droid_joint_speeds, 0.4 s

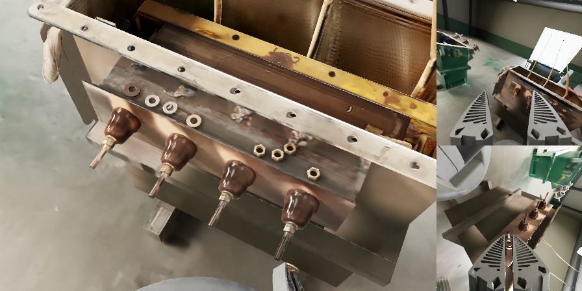R joints -96 -56 -46 -133 -102 -37 35, 392 -120 788, 84 19 -50, 29 62 73, 16. L joints 141 -18 -9 -168 -17 32 -11, 353 263 976, 93 0 -37, 13 -94 32, 119. Camera 246 -39 1433, 47 5 -88, 10 -100 0

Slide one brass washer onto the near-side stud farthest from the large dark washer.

[0.01, -0.02, -0.01, 0.04, -0.04, 0.03, -0.02, 0.90, 0.00, 0.00, 0.00, 0.00, 0.00, 0.00, 0.00, 0.01]
